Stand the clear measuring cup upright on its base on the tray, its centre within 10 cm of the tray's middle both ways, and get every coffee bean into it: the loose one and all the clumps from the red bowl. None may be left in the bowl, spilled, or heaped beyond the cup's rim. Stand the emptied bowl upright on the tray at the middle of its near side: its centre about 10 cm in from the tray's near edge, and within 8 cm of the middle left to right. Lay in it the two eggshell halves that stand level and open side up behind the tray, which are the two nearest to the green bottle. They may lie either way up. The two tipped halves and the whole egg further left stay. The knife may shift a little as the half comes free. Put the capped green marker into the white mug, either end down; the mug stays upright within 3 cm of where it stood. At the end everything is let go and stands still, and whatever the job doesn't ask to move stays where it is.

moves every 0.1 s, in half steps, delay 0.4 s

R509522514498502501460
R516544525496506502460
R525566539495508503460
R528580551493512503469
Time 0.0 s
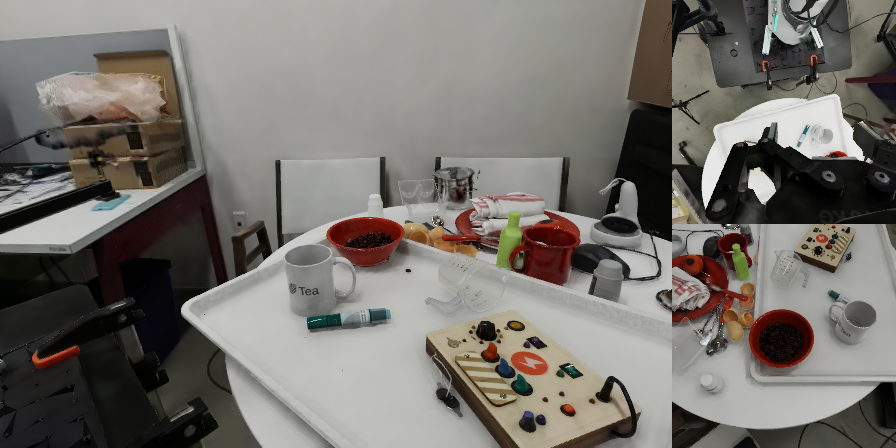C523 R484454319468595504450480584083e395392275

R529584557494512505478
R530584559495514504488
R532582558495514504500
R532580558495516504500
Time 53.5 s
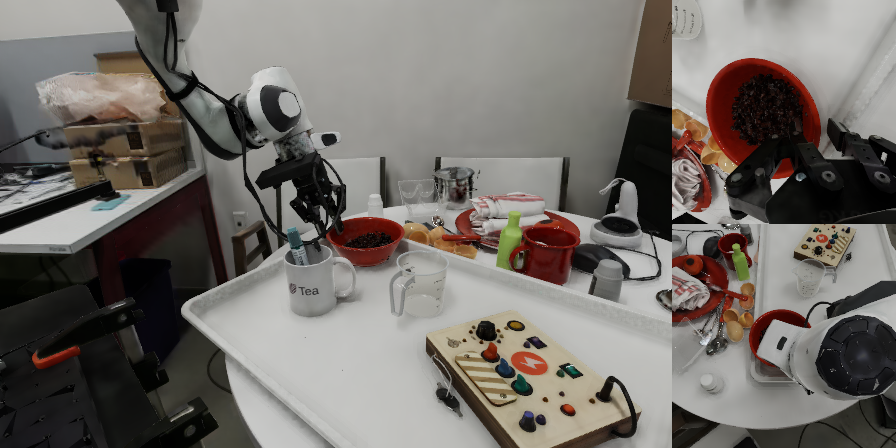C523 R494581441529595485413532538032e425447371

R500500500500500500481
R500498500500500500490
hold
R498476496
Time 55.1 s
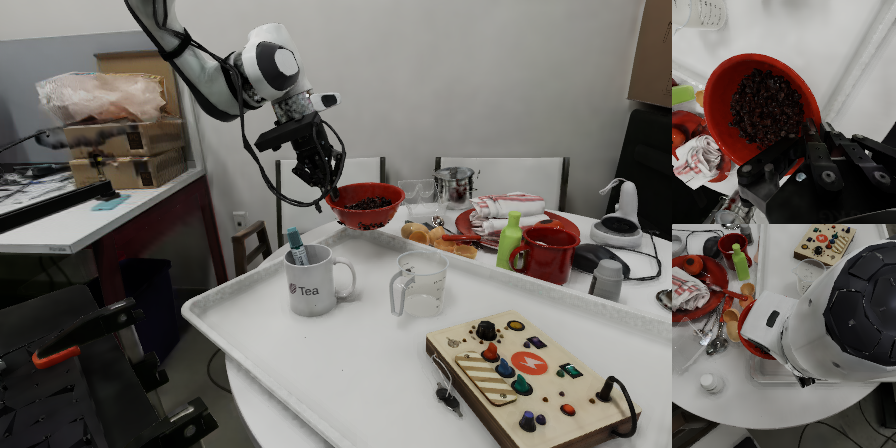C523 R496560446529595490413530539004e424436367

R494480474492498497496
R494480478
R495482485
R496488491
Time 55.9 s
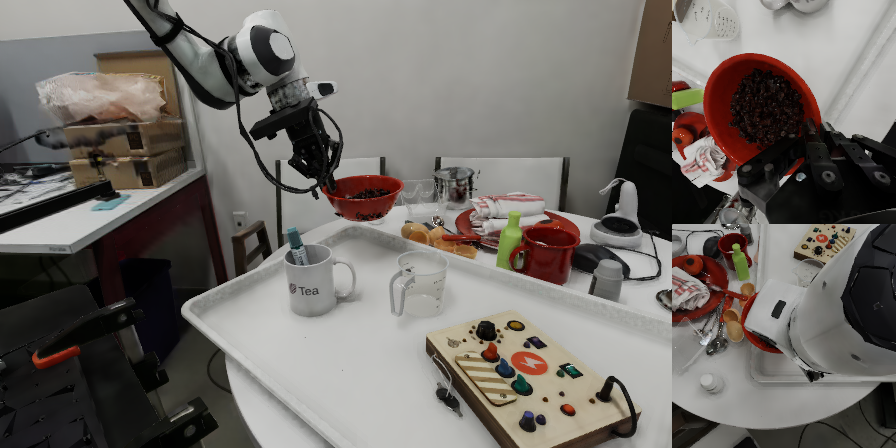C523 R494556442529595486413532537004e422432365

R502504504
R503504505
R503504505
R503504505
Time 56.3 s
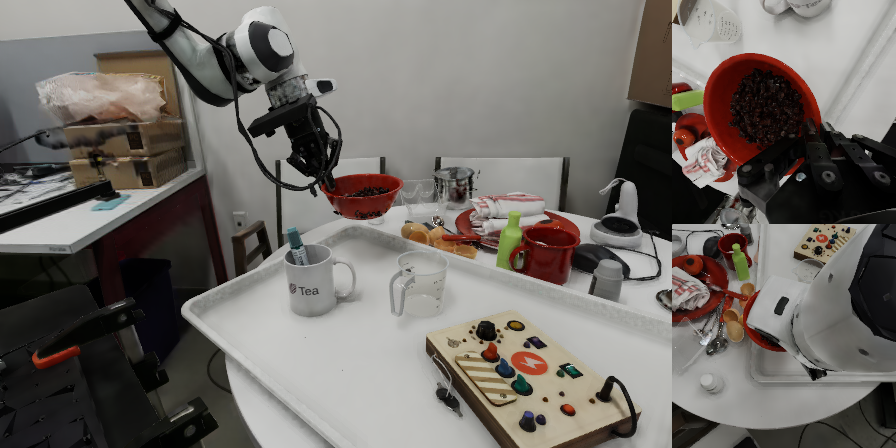C523 R494556441529595486413532537004e422431364

R503504505
R503504505
R502502495504508505496
R501498484509514509496
R503494465514524520496
R502488448520534528496
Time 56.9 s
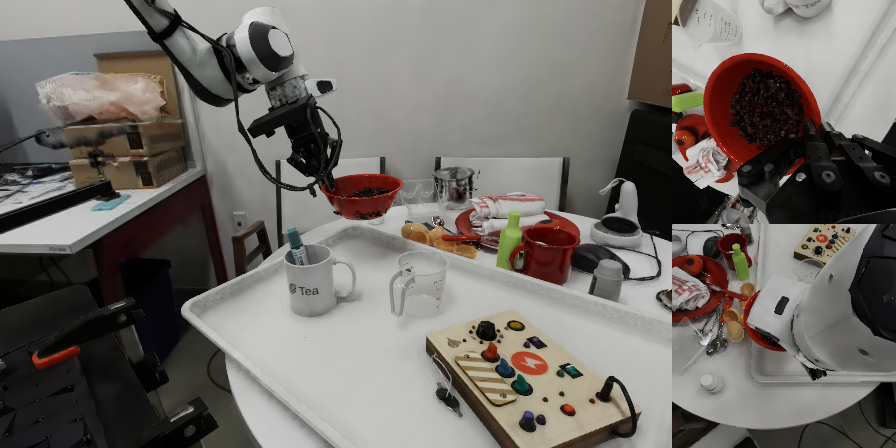C523 R494556441529595486413532538004e422431364

R502480439525538535496
R503470437528540536496
R503468437529540537496
R502466435530538536496
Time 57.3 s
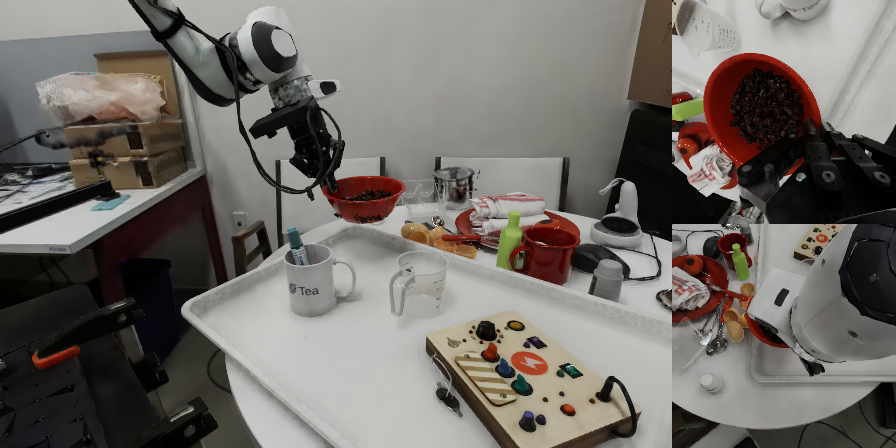C523 R496557437524596486416528547004e425429363

R504462438533530537496
R508458441535524537496
R507446450539514537496
R509438458543506535496
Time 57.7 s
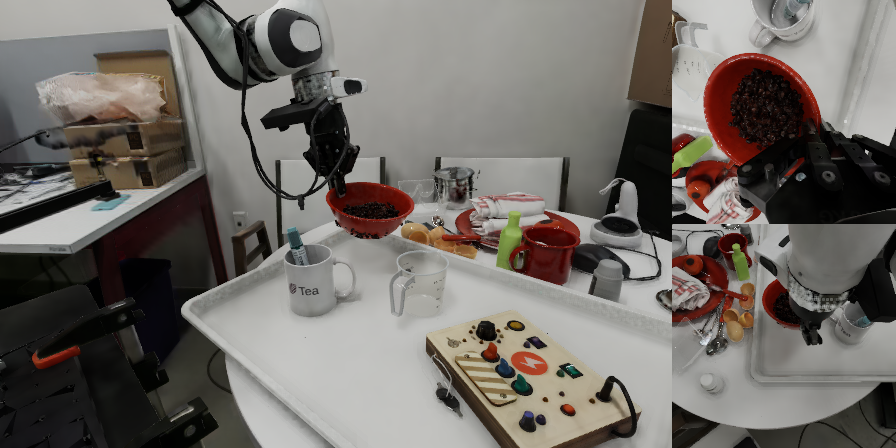C523 R500555428506599492427510567004e432423356

R511432462544502532496
R512430464544498532496
R512432465544498532496
R516436468544496532496
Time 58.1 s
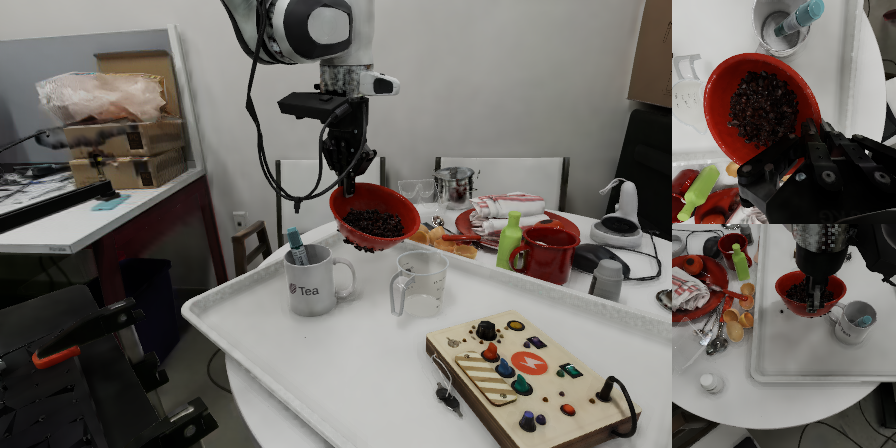C523 R503550420489599507436487575004e441417347

R518446472542496529496
R518458476539498526496
R509468491530498517496
R509474500528498513496
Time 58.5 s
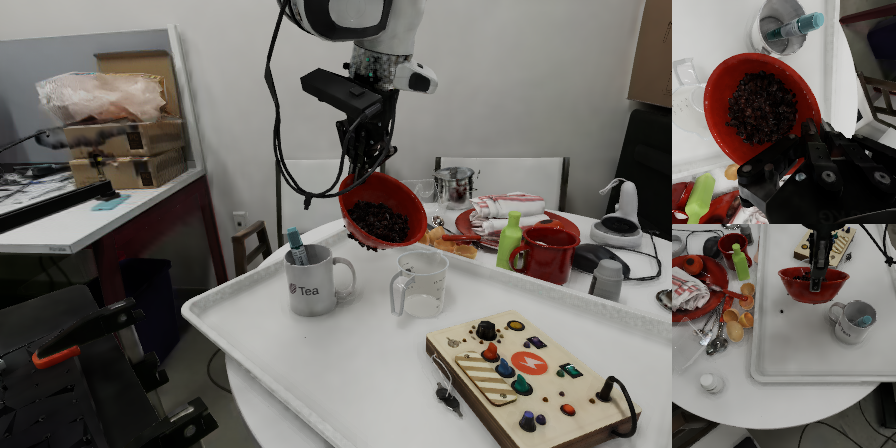C523 R508543414474593525440464572004e448412338

R510476506526498512496
R511478508526498512496
R514480507523500511496
R518484505523500511496
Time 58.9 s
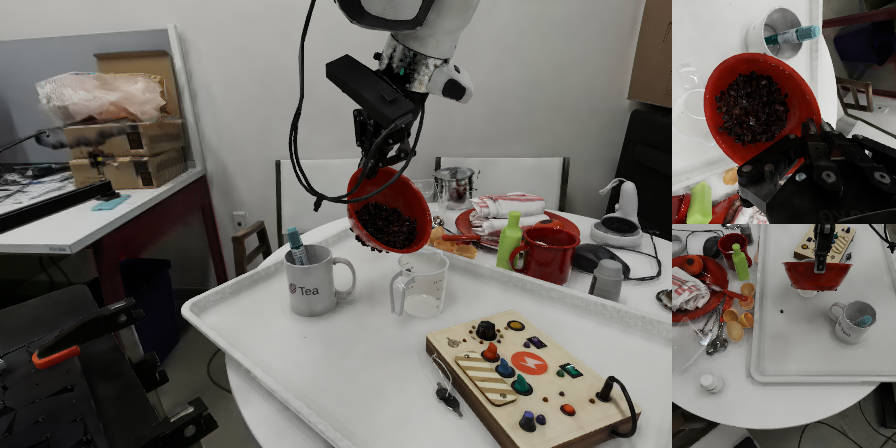C523 R510539408464586536445449566004e453412332

R520488506522500509496
R520490506524500509496
R521492508524500509496
R517492512520500506496
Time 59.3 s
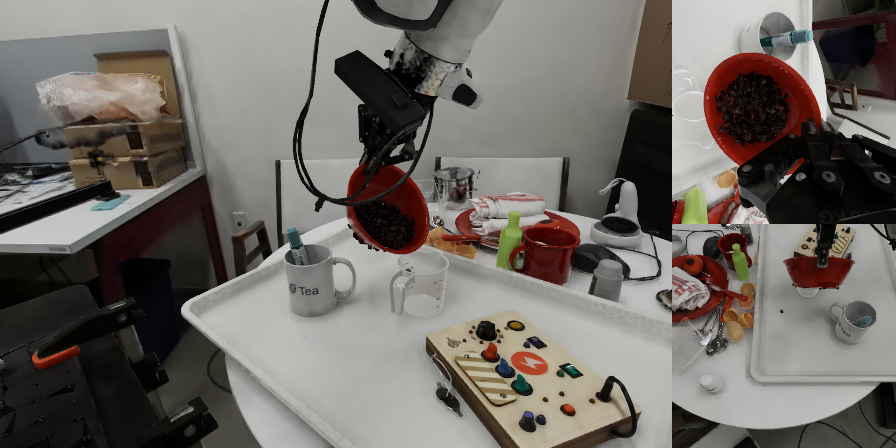C523 R511537406459581542448441563004e455412329

R516492515517500503496
R511492519514500502496
R509492520512500501496
R508492521512500501496
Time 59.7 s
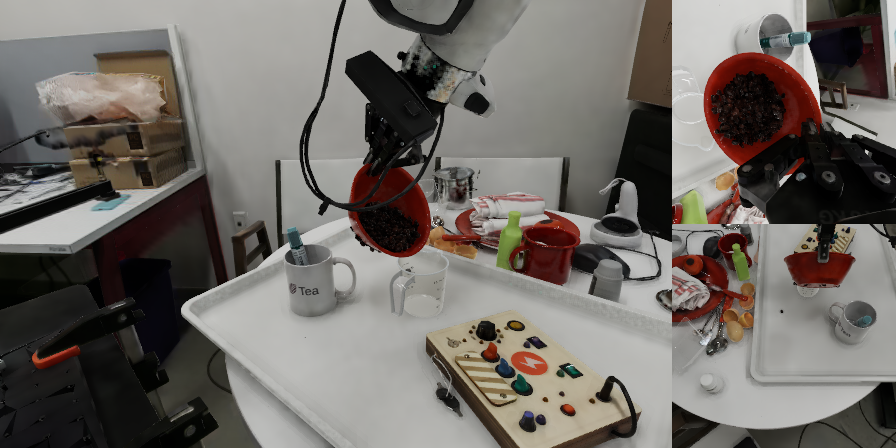C523 R512537404455577546451436559004e458413328

R509492520512502501496
R509494514511502499496
R508496507506500499496
R505498502
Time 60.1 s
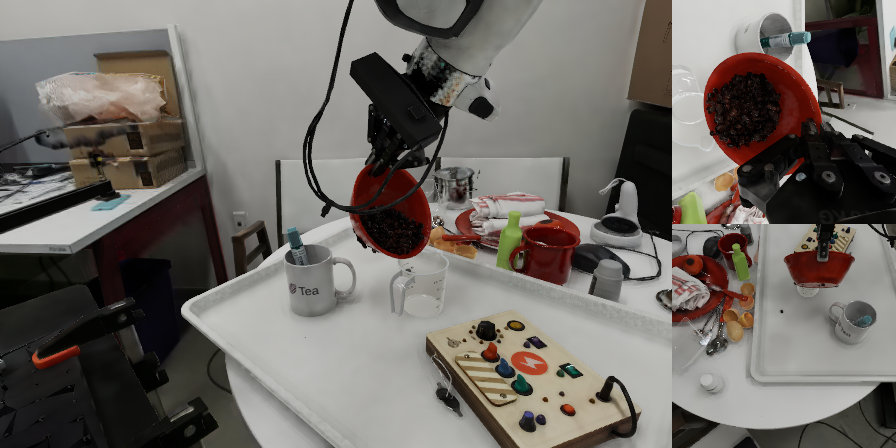C523 R512537405454576547451435558004e459414328

hold
hold
hold
hold
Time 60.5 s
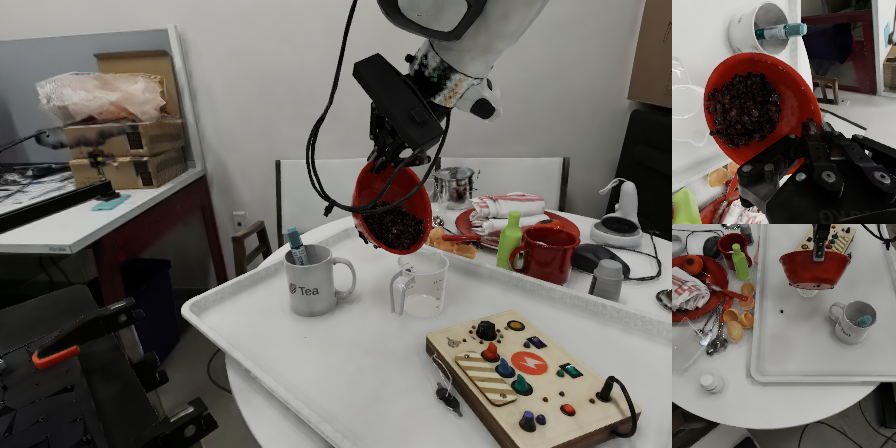C523 R514536406455574550452432555004e460414327

hold
hold
hold
R502498495504500503496
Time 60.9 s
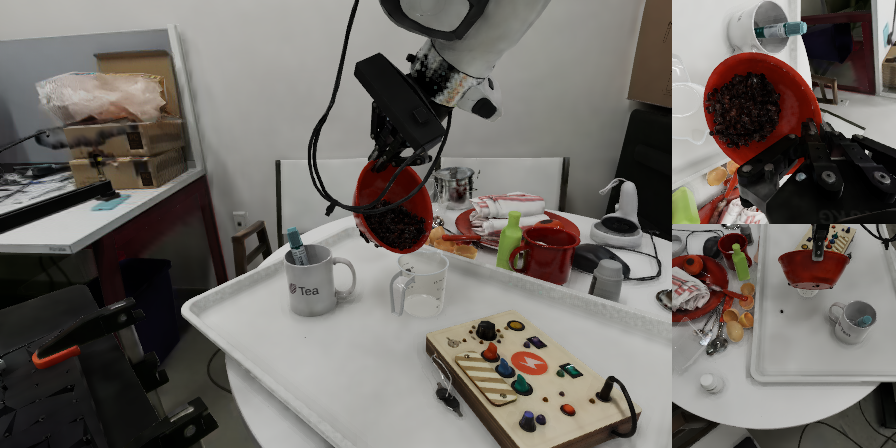C523 R514536407454573550451432555004e460414327

R505496491507500506496
R509494487513502509496
R516494482516502510496
R518494483516500510496
R519496484516500510496
R517496490515500508496
R515496495513500509496
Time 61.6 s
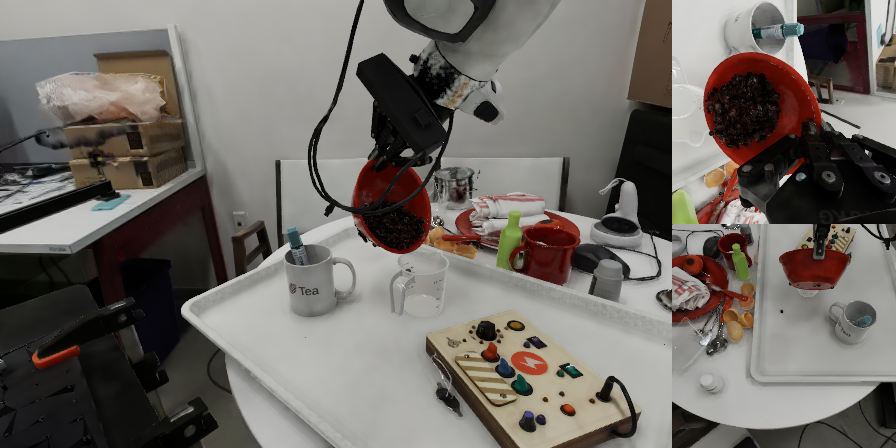C523 R514535405452570554454428552004e461415326

R514496496511500508496
R513494499511500508496
R512494497511500508496
R511494495511500508496
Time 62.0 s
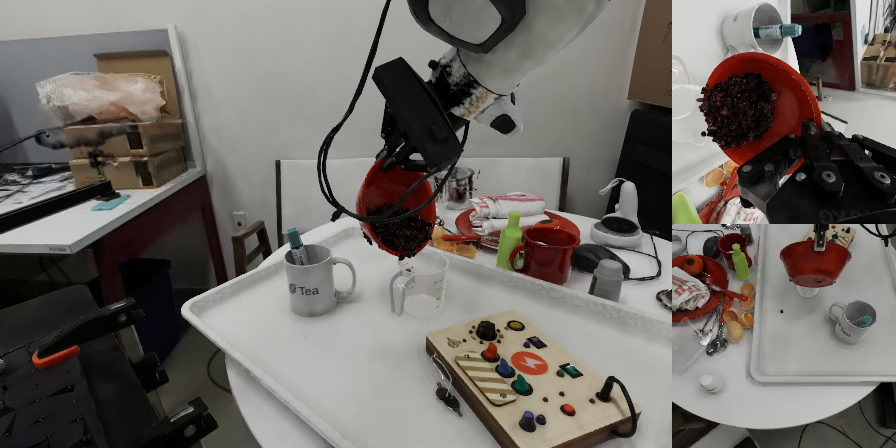C523 R517534402449563559458422547004e465417324

R510496493510500506496
R510496493510500506496
R510496493508500507496
R510496493509500509496
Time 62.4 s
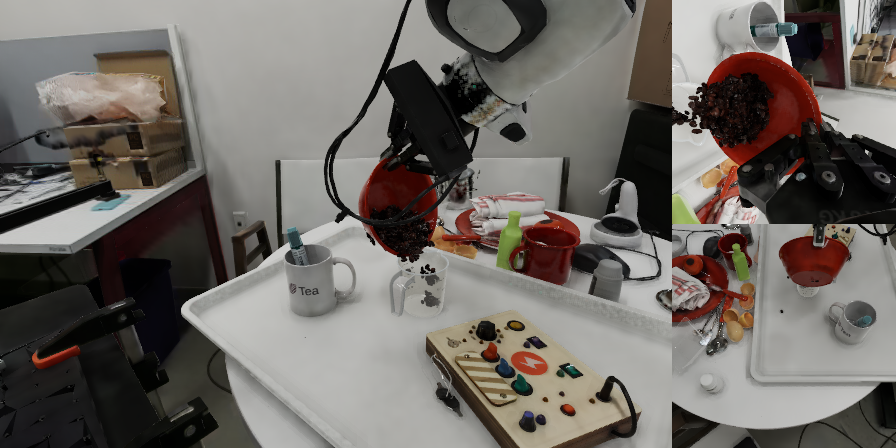C523 R518533401447558562461419543004e467419323

R510498493509500509496
R510498493511500508496
R510500493511500508496
R510500493511500508496
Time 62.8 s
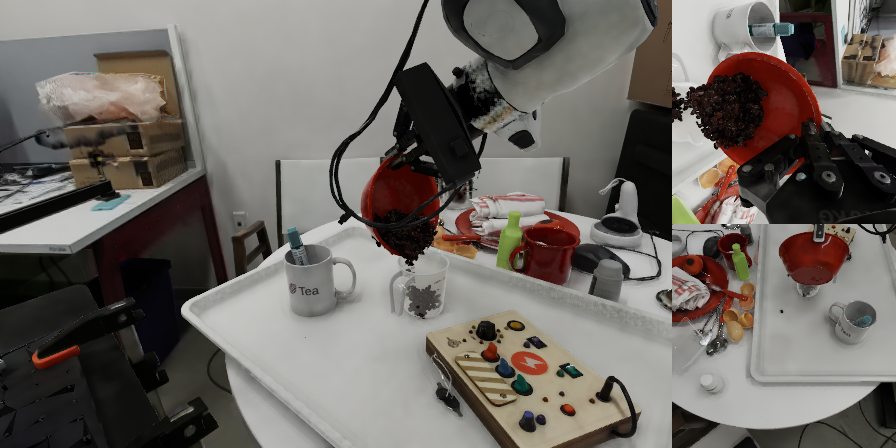C523 R520532400445554564464416540004e469421321

R510500493509498509496
R510500493509498509496
R512500492508500507496
R512500492508500507496
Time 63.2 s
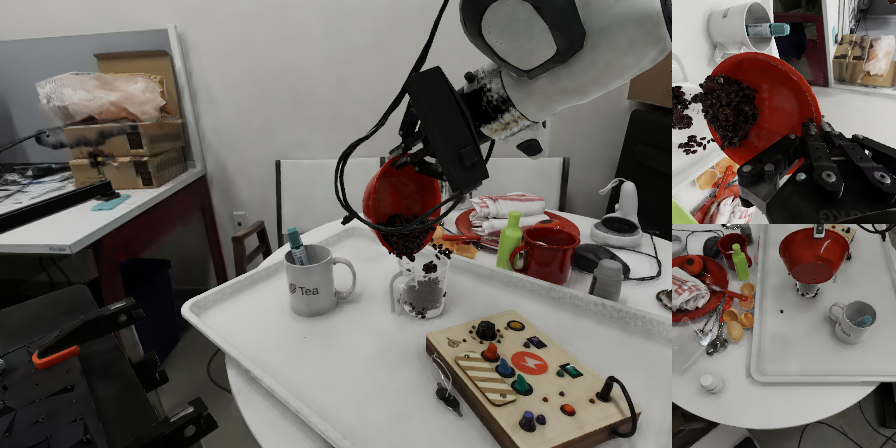C523 R521532398443548567467413536004e472423320

R510500493509500509496
R509500491511500508496
R509502491511500508496
R511502490509500509496
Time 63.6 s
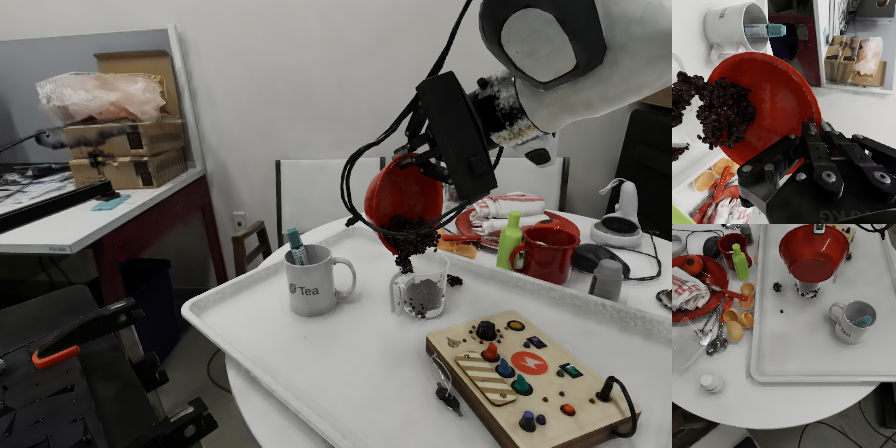C523 R522531397442544568470410532004e474425318

R511502490509500509496
R510502493509500509496
R511504490511500508496
R510504489511500510496
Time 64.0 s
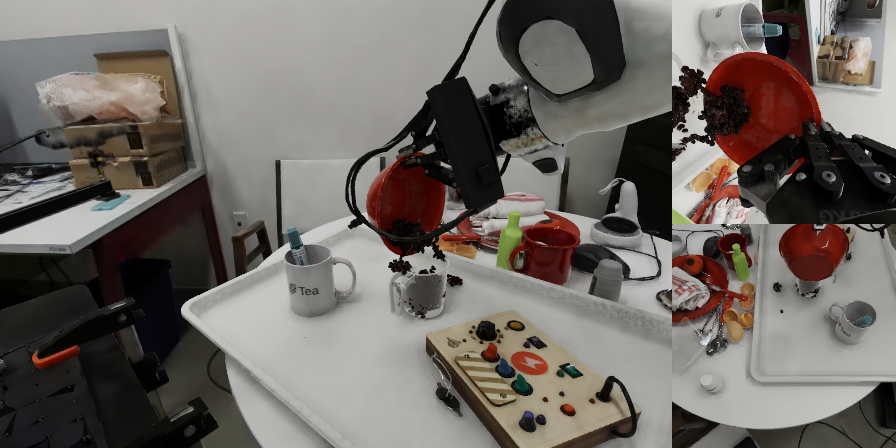C523 R524530395440538570474408528004e476428317

R516504482516500515496
R519506475521500521496
R524508471526500523497
R528514469527500525497
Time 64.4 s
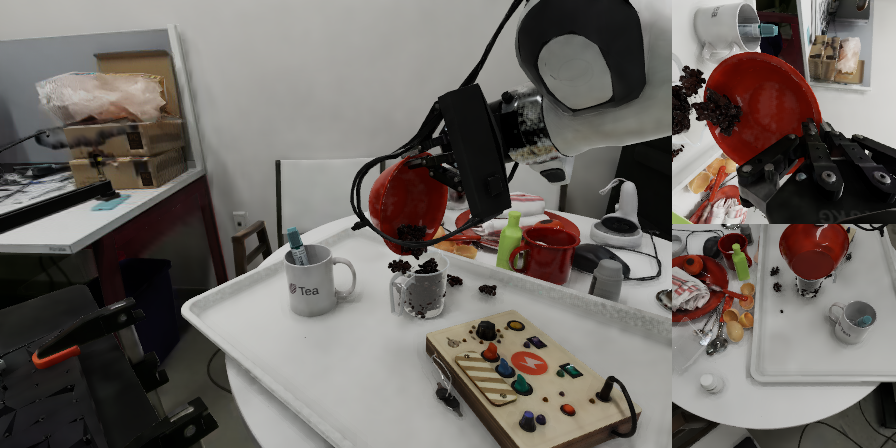C523 R525530393439532572477405523004e479431315

R523516478519500517497
R521516483518498516496
R515512489516498515496
R514510491515496513497
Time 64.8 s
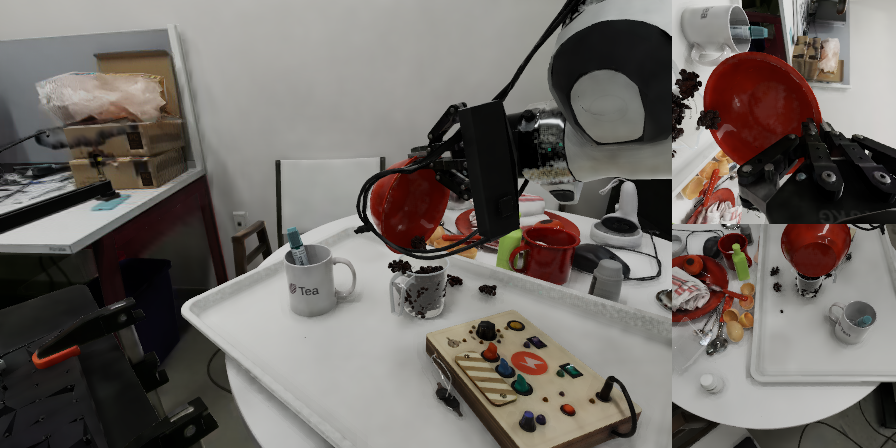C523 R528529389437518575487402512004e484438311

R513510494512498512497
R512512492510498513497
R512512492510498513496
R513512490511498515496
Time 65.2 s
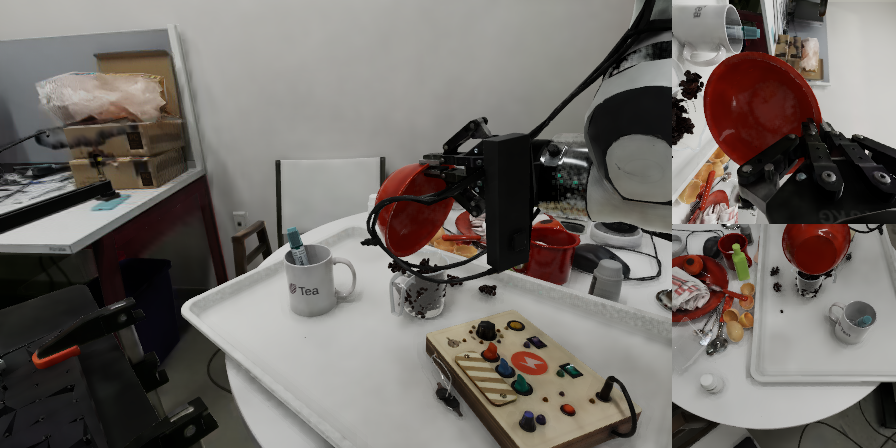C523 R530530386436506576494400503004e488447307

R512510492509498514496
R510510498503500512497
R505508502500498509496
R503504505497498508497
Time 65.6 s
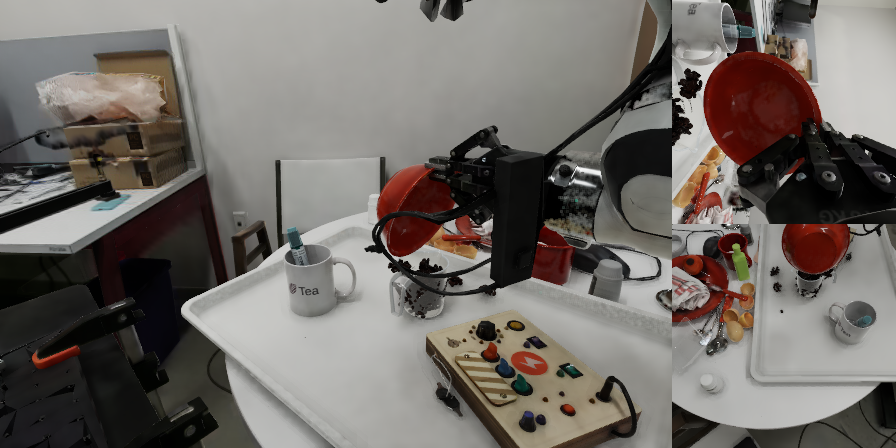C523 R532531384435498576497400495004e490454306

R501502506494498507497
R500502504494498507497
R499504503496498506496
R498504501
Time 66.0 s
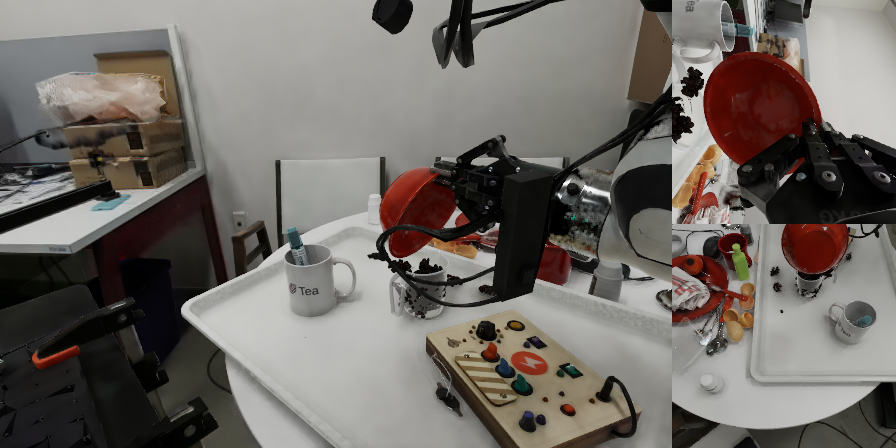C523 R533532383436494576499400492004e491458304

R498506501
R498504501
hold
hold
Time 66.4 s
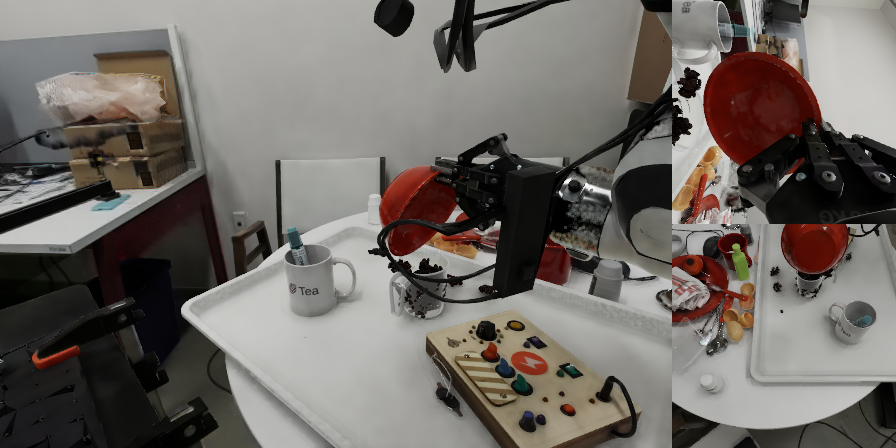C523 R533531383435494576502400493004e491459304

hold
hold
hold
hold
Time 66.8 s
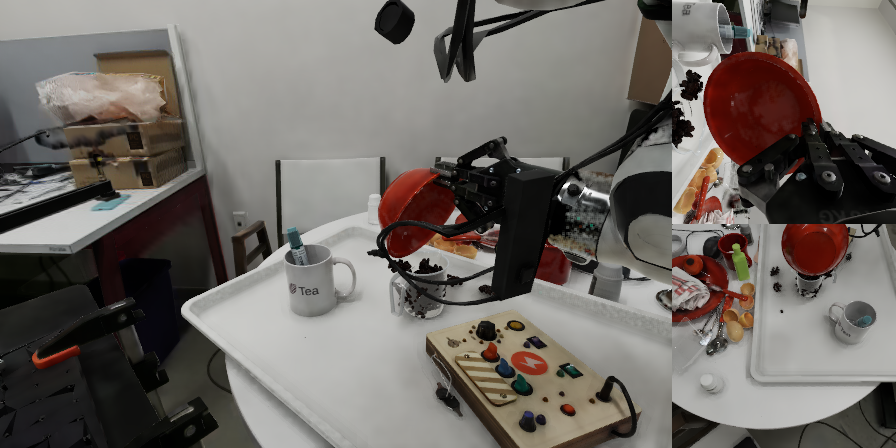C523 R533532384435493576503400493004e490458305

R486488507492500493497
R475478512484498485497
R459462521473498475497
R447452527461498465497
R435458508454498460497
R429466485451498457497
R424480461450500455496
R423492445453502456496
R423500439453502456496
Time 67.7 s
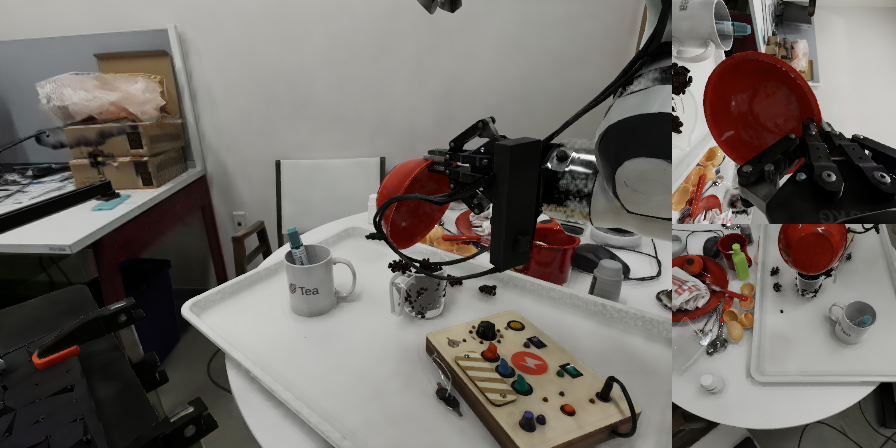C523 R530527390434508575493400505004e486446309

R422504437455502455497
R423506439455500455497
R423506439455500457496
R429512443453504460496
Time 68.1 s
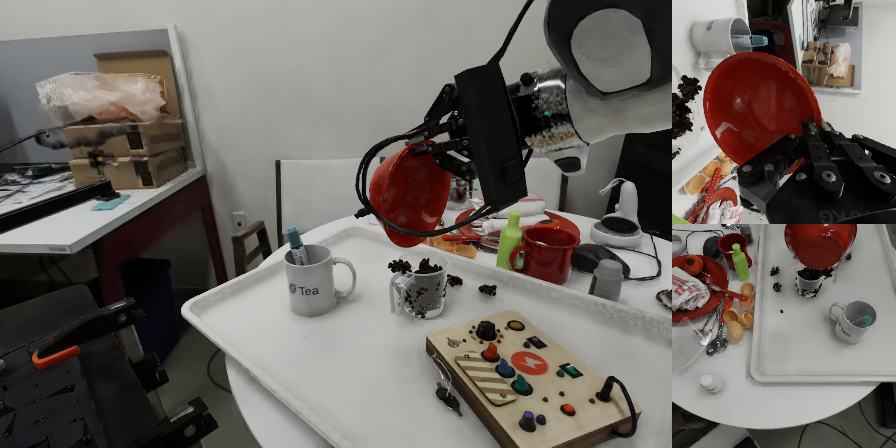C523 R524524388438538569475407528004e475425313

R434516445452508463497
R443526449451516470497
R451534452450520475496
R460540453451524477496
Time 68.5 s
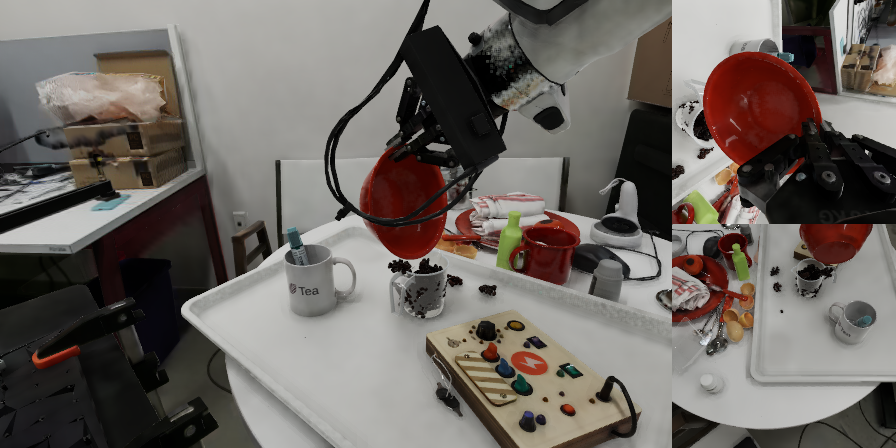C523 R516526384448562558459422546004e462410315

R466544452452526478496
R472546454452528478497
R474546455452528478496
R476544454452526478497
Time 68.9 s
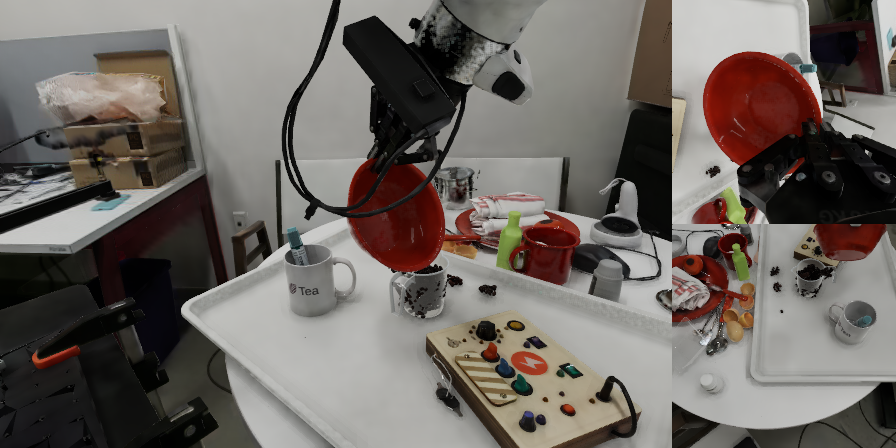C523 R511531381460580545456440567004e451403316

R479544455453526480497
R482544453455526479497
R487544453455526479497
R490548451455526479497
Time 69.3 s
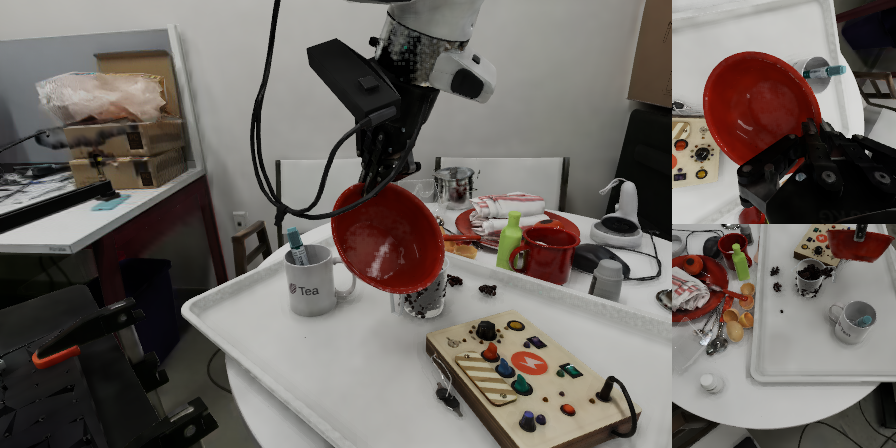C523 R508540378472592529463462585004e446401318

R493554452455526479497
R497558455455526479496
R499560456455526479496
R504562456455524479497
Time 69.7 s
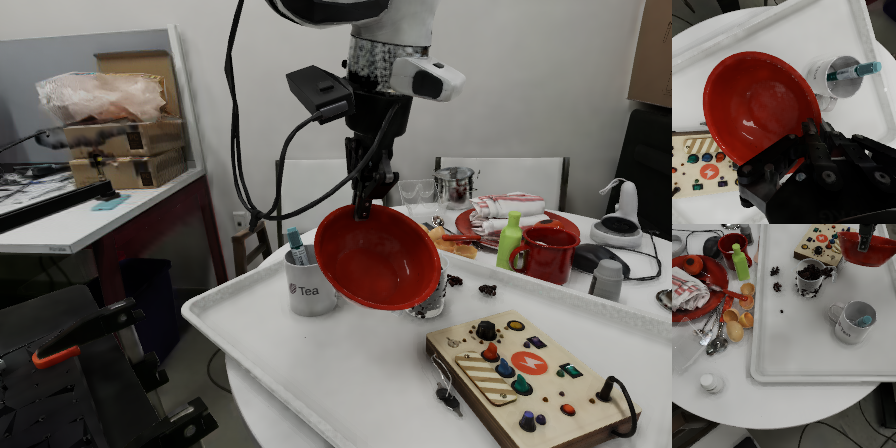C523 R505546373482598510475486596004e443401323

R508560456455524479497
R513572461460520481497
R514582465464516484496
R515566471473510490497
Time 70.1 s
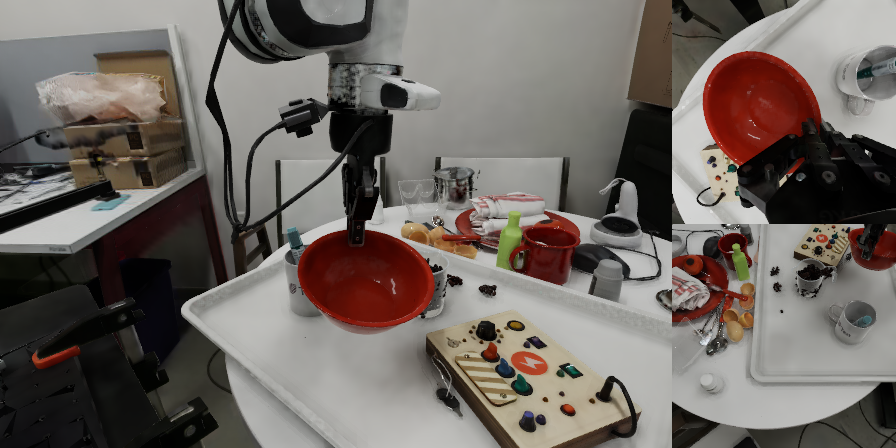C523 R503554368489599489490510599004e442405331

R515566475481504493497
R516558482489498496497
R515552484494496496497
R513544490496496497497
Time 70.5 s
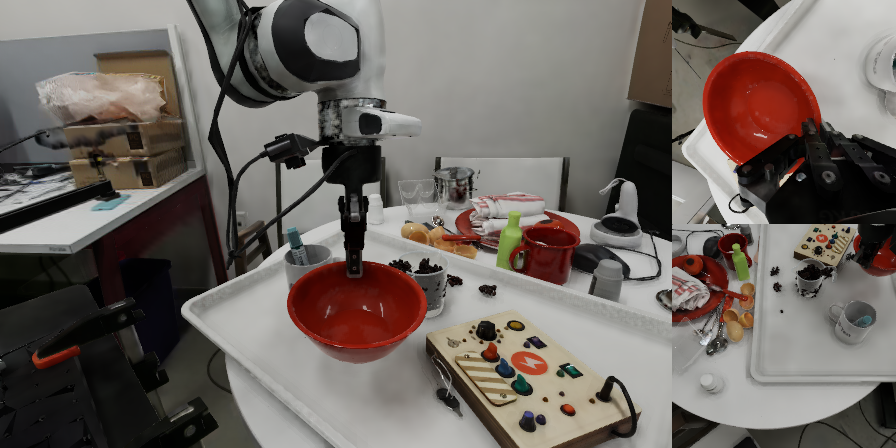C523 R503565364494596473503527596004e442411341

R508540494
R505536497
R504532500
R503528501
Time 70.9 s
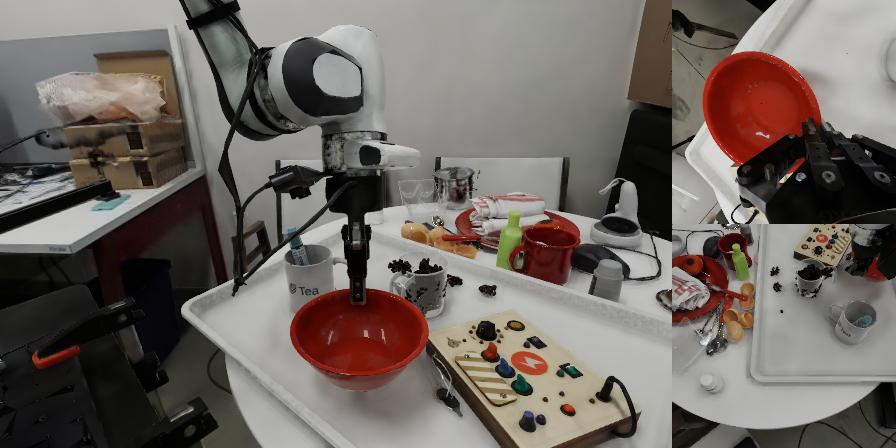C523 R504573362495595468504532595004e444418347

R503526501
R502524499
R502524499
R502520499
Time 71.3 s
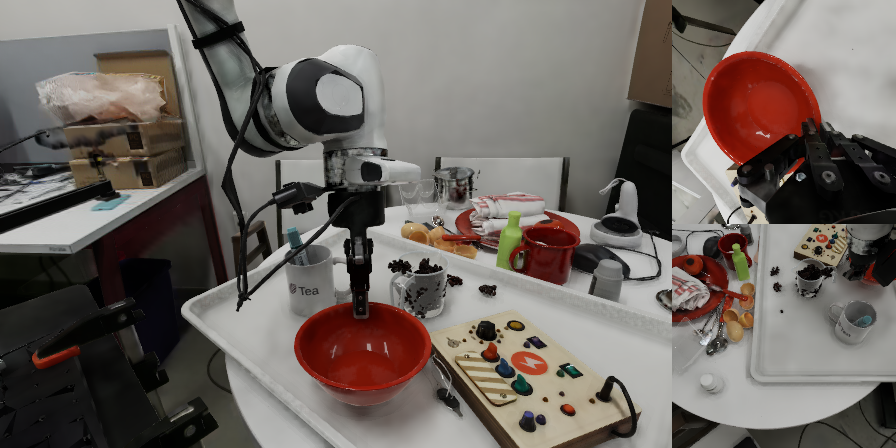C523 R504577362496594467504533594004e445421350

R502514499
R500510500
R500506500
R500504500
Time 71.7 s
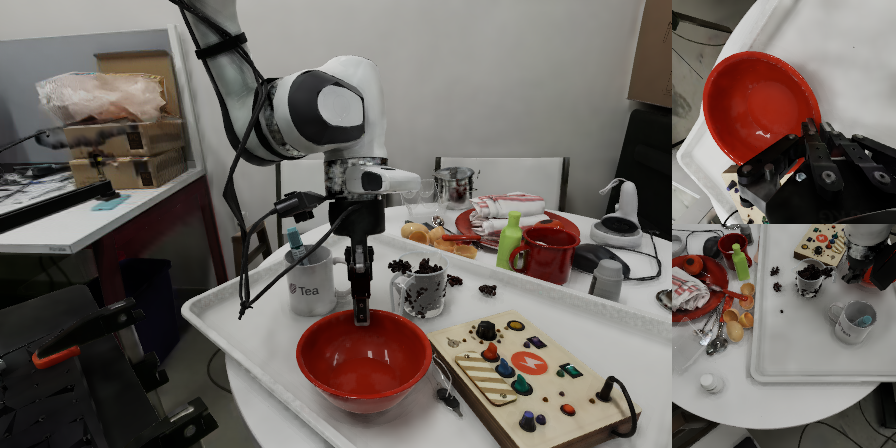C523 R504580362496594466504534594004e446423351

hold
hold
R496500497
R495500498
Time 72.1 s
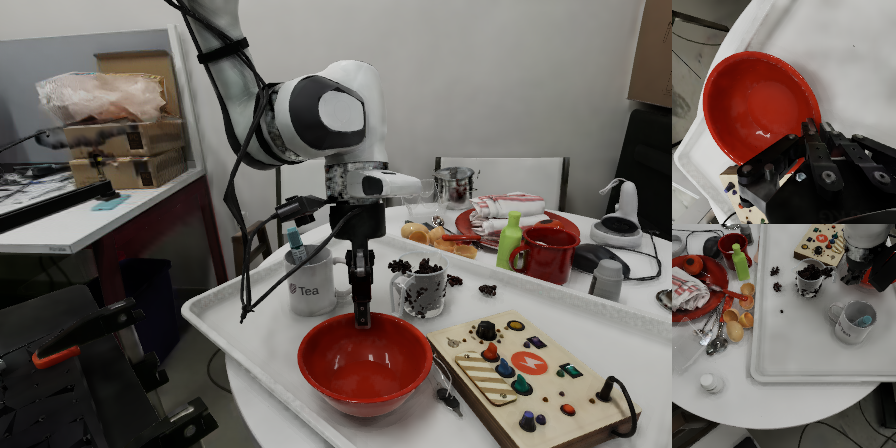C523 R505581362496594467504533594004e446424351

R495500498
R496498497
R496498497
hold
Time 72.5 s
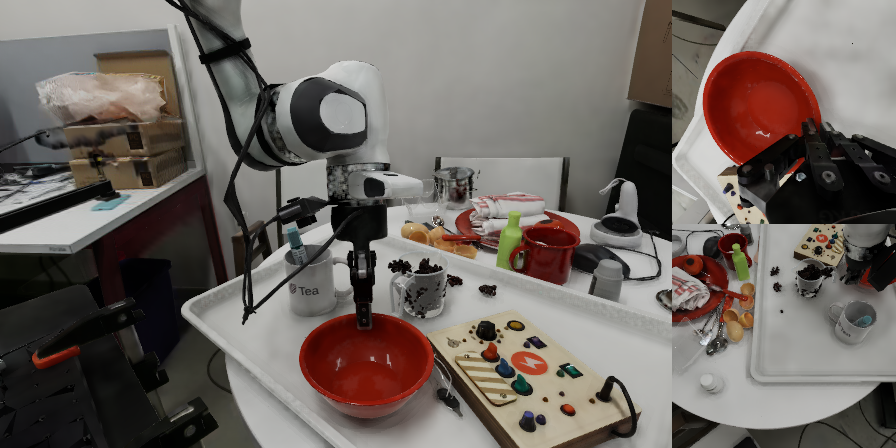C523 R505581362496595468504532595004e447424351

hold
hold
hold
R500496500500500500527
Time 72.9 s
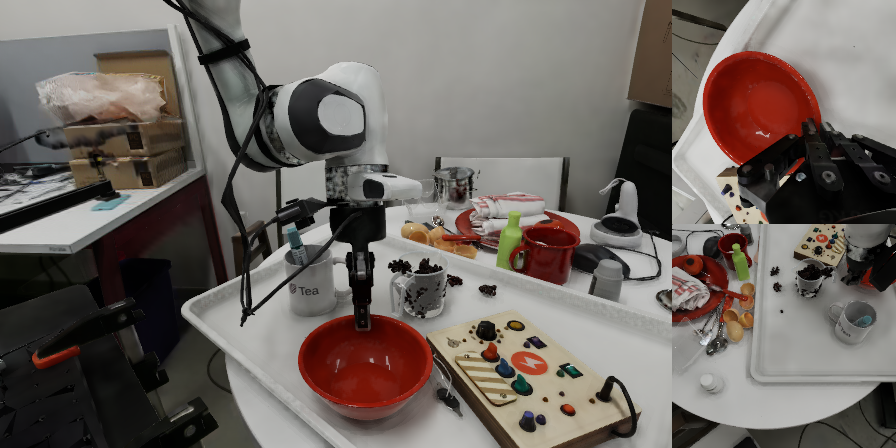C523 R504582362496595468503532595004e447424351

R500496500500500500526
R500496500500500500524
R500498500500500500515
R499472507500500500507
R498448514
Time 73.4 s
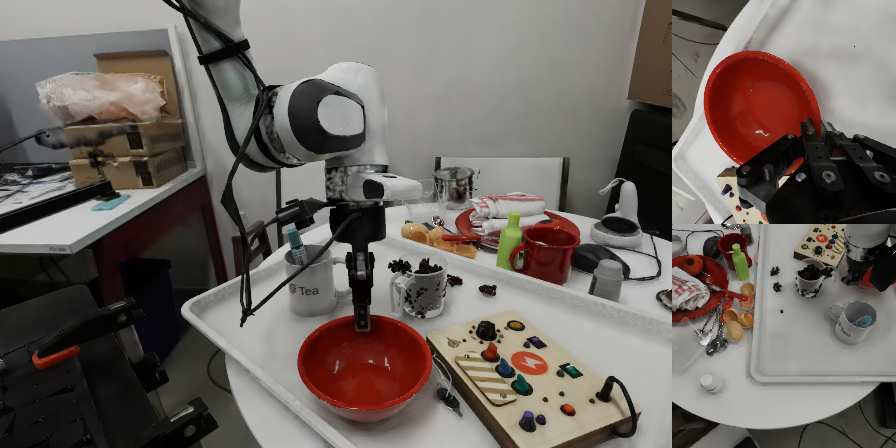C523 R504582362496595468503532595015e447424351

R497410521
R496380524
R493378514
R493388503
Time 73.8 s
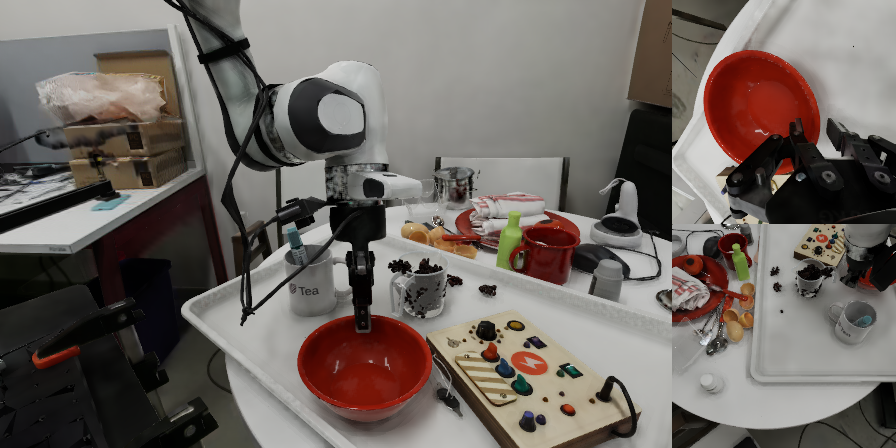C523 R505580363496595469503531595031e446422350

R503404507498492501500
R515418517500484500500
R531452538503476501500
R541482554504470503500
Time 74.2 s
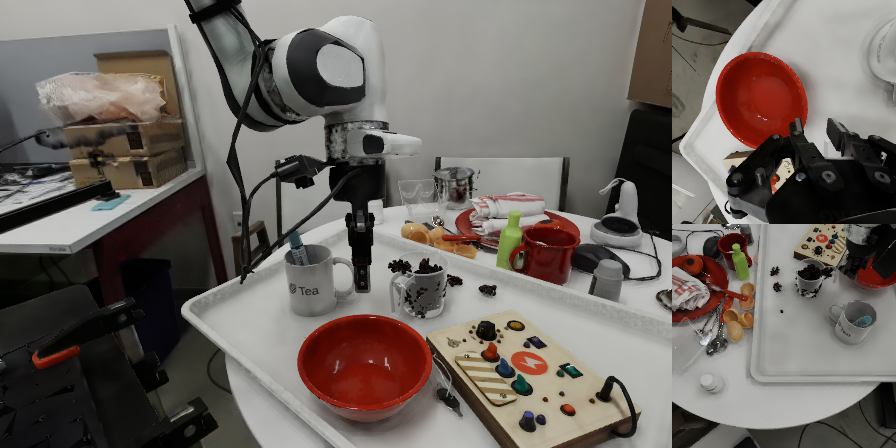C523 R505565368496596471503529596031e442415345

R549506561504470503500
R554524572504468505500
R559540578506466504500
R554544572506468504500
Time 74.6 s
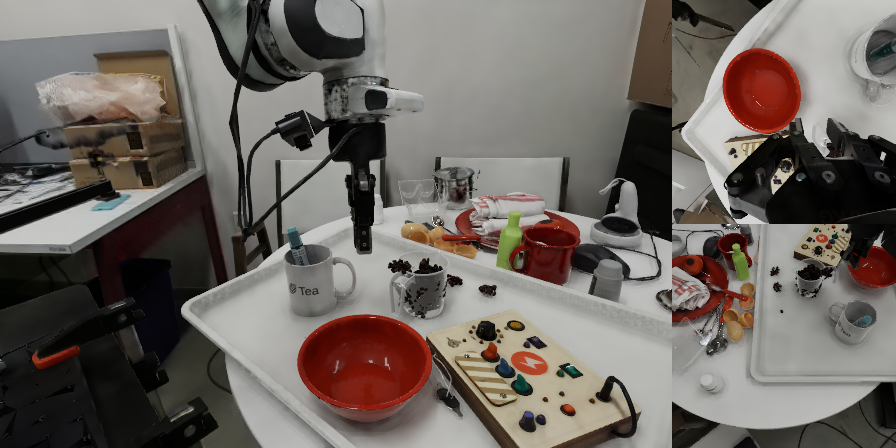C523 R507555374498597476494524597031e440410340

R556552577508468503500
R556556582511466504500
R552552577511470504500
R554554581512470503500
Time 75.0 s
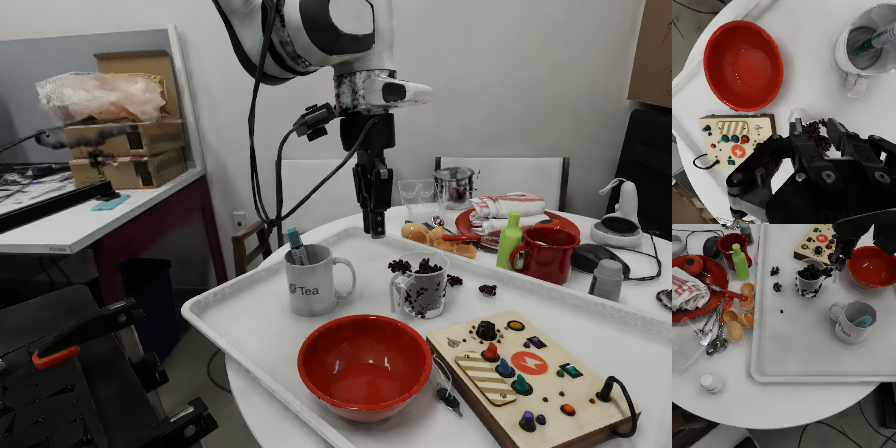C523 R513556383500598480477519595031e443413342

R555558584512468503500
R550554578511470504500
R549556576511472504500
R546554574511474504500
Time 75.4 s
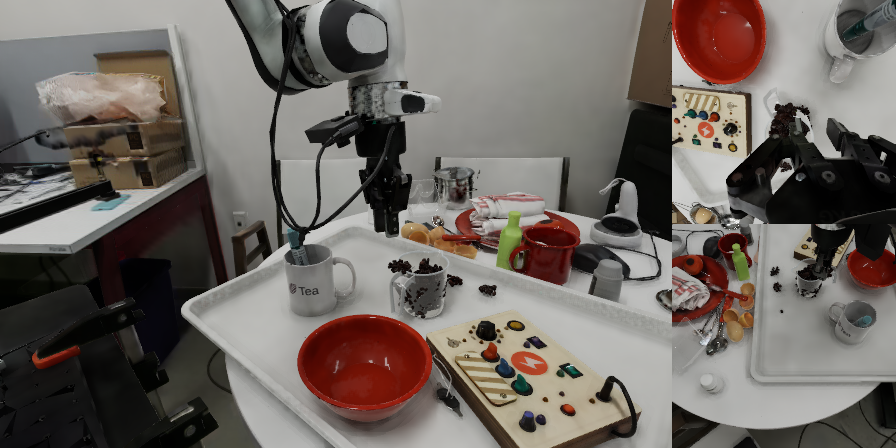C523 R518560393501599486461513591031e448419345

R543552568511476504500
R537548560508480503500
R531542547506486504500
R526538541505488502500
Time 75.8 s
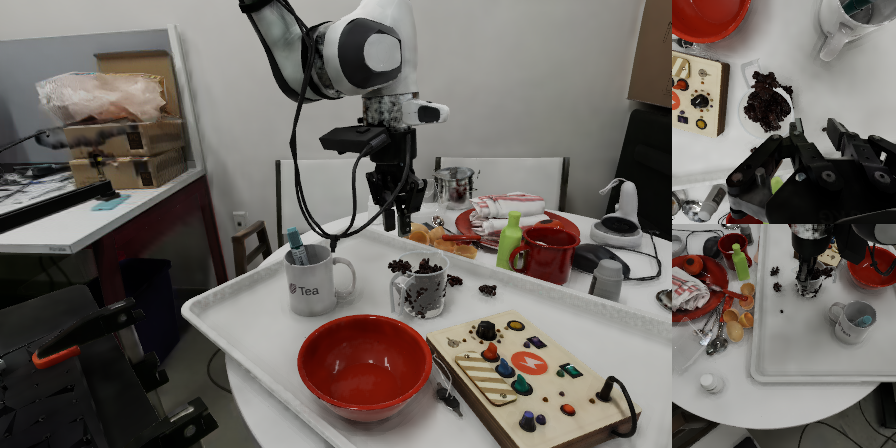C523 R524565403501600492447507585031e454425347

R521536534505490502500
R519532531504492503500
R518532529504492503500
R518532529504492503500
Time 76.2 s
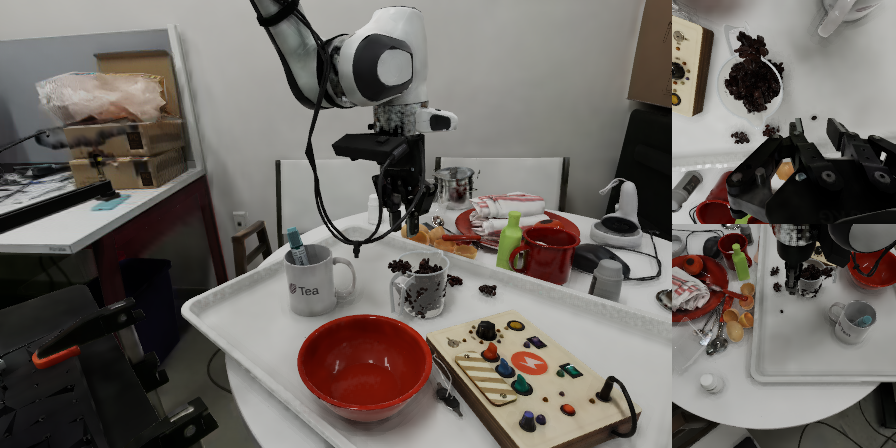C523 R527568409501600496440503580031e457431348

R517532527504492503500
R515530526504494503500
R511528519
R509526515
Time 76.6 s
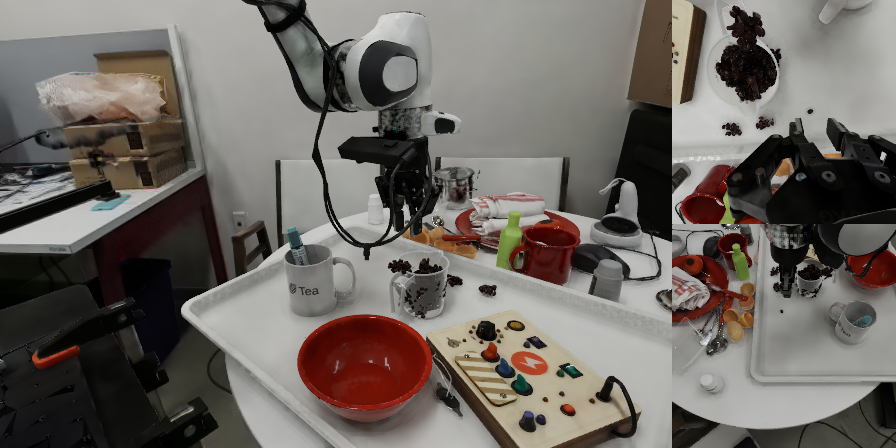C523 R529569412500600498436501577031e459433348

R508524512
R505524511
R504522509
R503522507
